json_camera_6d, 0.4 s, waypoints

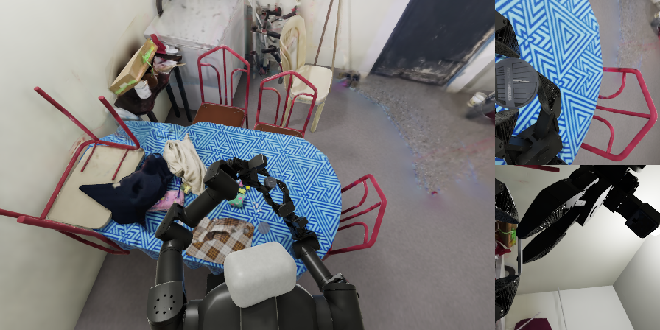R 106 86 1090, -50 -87 -4, 83 -49 26, 61. L 102 80 1082, 69 28 67, 10 88 -47, 60. Camera 1254, 0 -47 -88
{"right": {"position": [0.106, 0.086, 1.090], "rotation": [0.243, -0.097, -0.965, 0.832, -0.491, 0.259], "gripper": 0.061}, "left": {"position": [0.102, 0.080, 1.082], "rotation": [0.717, -0.391, -0.577, 0.103, 0.878, -0.467], "gripper": 0.060}}

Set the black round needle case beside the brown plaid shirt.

{"right": {"position": [0.117, 0.099, 1.100], "rotation": [0.220, -0.135, -0.966, 0.831, -0.492, 0.258], "gripper": 0.076}, "left": {"position": [0.102, 0.078, 1.081], "rotation": [0.717, -0.390, -0.578, 0.103, 0.879, -0.466], "gripper": 0.050}}
